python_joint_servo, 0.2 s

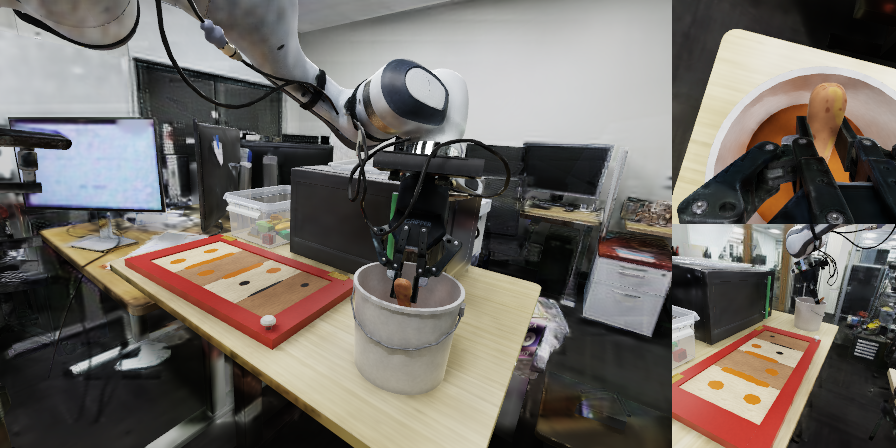R joints -26 39 -9 -77 -13 94 -41, 483 -413 139, -49 -9 -87, -18 98 0, 23. Camera 74 -554 354, 81 52 -27, 55 -83 5
arm.servo_j([-0.452, 0.680, -0.163, -1.338, -0.230, 1.643, -0.708])
arm.gripper.move(0.023)

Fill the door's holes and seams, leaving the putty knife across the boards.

arm.servo_j([-0.452, 0.668, -0.163, -1.336, -0.231, 1.626, -0.712])
arm.gripper.move(0.000)
